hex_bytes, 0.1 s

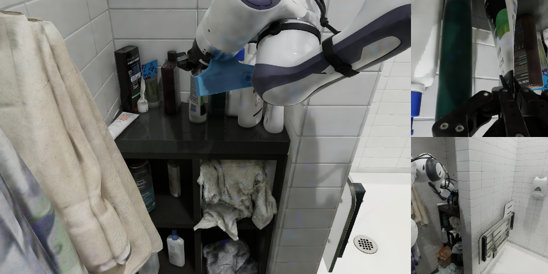R -23 256 708, -27 61 74, -94 0 -34, 7. Camera 397, 0 54 84, 100 0 0

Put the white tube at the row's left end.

7BE7EF7C38088067FBFFE
